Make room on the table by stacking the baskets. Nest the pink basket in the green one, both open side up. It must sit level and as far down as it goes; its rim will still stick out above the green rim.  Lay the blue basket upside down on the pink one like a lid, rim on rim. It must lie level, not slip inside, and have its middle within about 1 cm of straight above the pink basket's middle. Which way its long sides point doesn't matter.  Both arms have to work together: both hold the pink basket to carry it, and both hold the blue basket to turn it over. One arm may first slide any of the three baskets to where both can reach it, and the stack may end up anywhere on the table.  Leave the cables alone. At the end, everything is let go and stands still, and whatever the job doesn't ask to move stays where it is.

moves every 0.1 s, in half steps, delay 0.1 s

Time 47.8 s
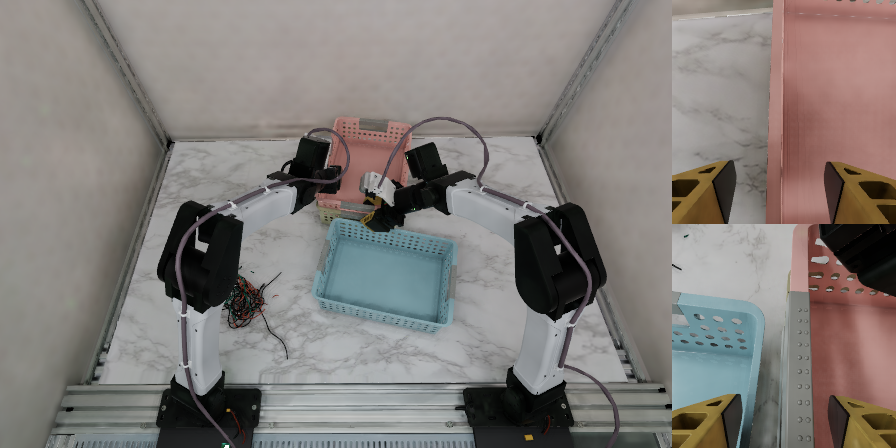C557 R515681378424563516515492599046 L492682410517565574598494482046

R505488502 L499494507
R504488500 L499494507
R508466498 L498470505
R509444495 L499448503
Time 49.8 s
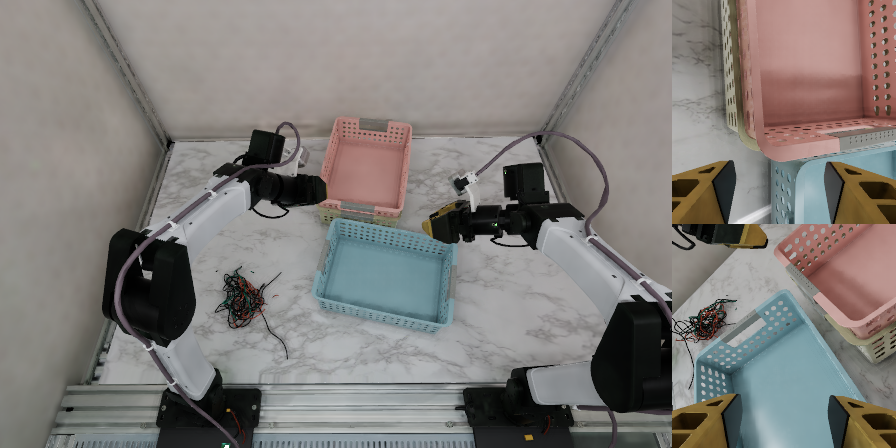C557 R547661358416545529551551569046 L488672382554574540584450479046

R548504441470518533500 L489430443496510453500
R546510440468518534500 L489436445494510454500
R545514439466516535500 L491436448496510453500
R541522436465516536500 L490440451496510453500
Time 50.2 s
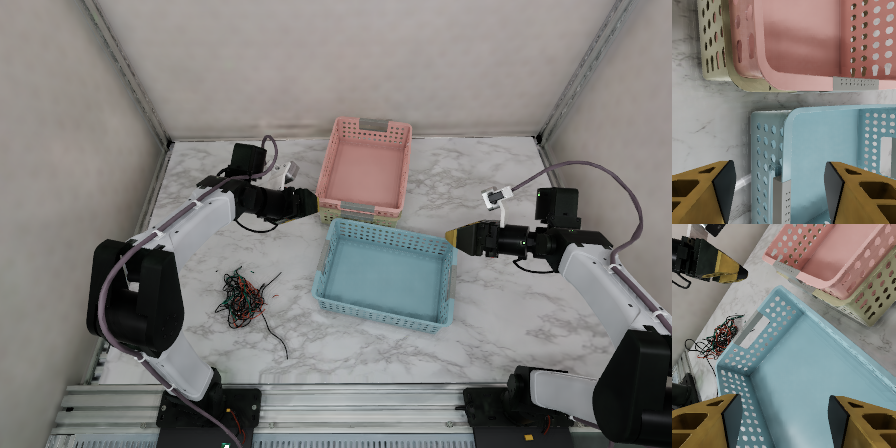C557 R558662351415538537553567552046 L486674372568568528573434483046

R537526436463516537500 L490444451496510453500
R531528437463516537500 L494444458499512454500
R527528439463516537500 L494446463499512454500
R521530444466516535500 L495452469500512453500
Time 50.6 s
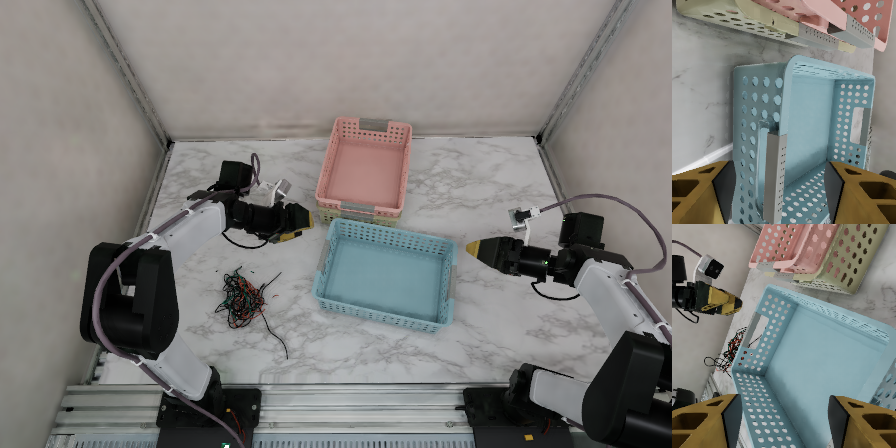C557 R568667345416533543548582530046 L484677363579559516560421492046

R514532448469516536500 L495460473501512454500
R500526460477508530500 L496462484507510465500
R497524468479508529500 L499470494506510468500
R493522474481508528500 L496474497506510468500
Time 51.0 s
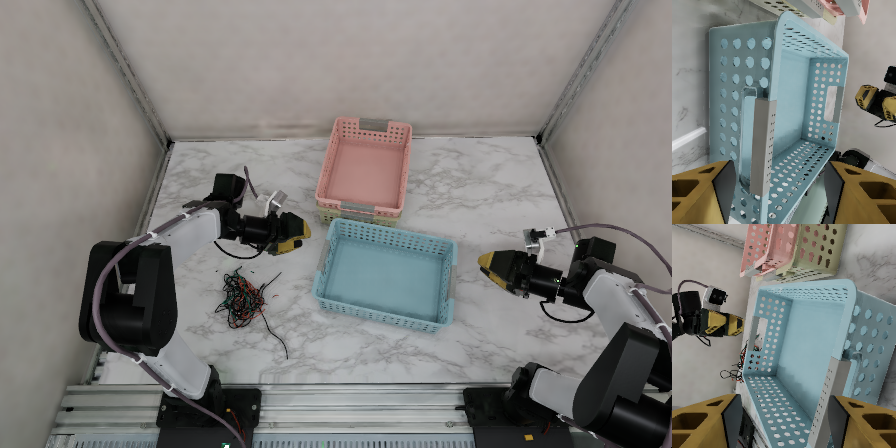C557 R573671340418531548541590512046 L484678357588547509547412497046

R496526475478510527500 L495480498504508469500
R493518481483508524500 L491476500507506474500
R491514487487508523500 L494472501508504476500
R490514489487508523500 L495472503506504477500
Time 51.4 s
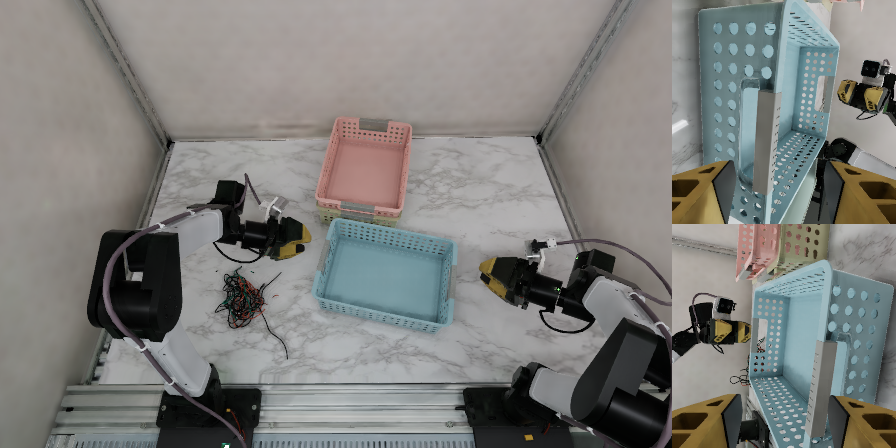C557 R574675337419529550534594501046 L485680356592539503539408499046

R492514493488508520500 L493478504503504476500
R495510496491508518500 L491482505503504476500
R495510496493510517500 L492478506503502476500
R493506495497506515500 L491468509507500478500
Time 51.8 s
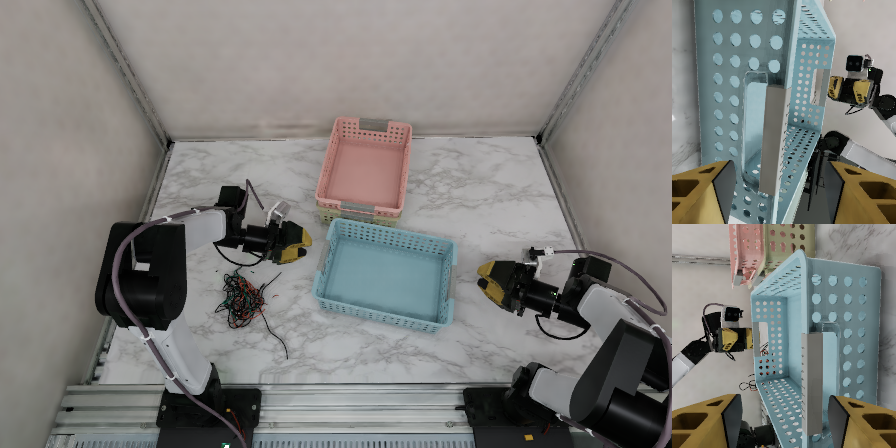C557 R574678336420529552528596490046 L485683355594533499533406501046

R491500496500502513500 L490460512509500482500
R493494499503500510500 L489460513510498484500
R491494496505498509500 L489460514511498486500
R490496494505498509500 L489458517511496487500
